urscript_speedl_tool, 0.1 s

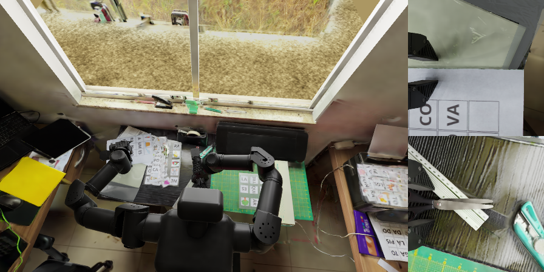R -12 1298 432, 0 100 0, 98 0 18, 47. L -456 1282 537, 1 100 0, -20 0 98, 31. Camera 1310, 1 87 50, 100 -1 0

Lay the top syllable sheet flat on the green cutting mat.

speedl(in_tool([0.004, 0.000, -0.024, 0.00, 0.00, 0.00]), a=5) # right
rq_move(146) # right
speedl(in_tool([0.000, 0.000, 0.000, 0.00, 0.00, 0.00]), a=5) # left
rq_move(184) # left
